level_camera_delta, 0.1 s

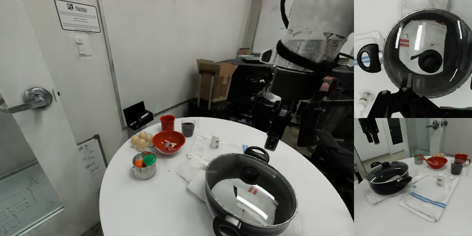R 230 209 293, 0 100 0, -62 0 -79, 75. Camera 480, 0 46 89, 100 -1 0

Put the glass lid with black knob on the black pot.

done
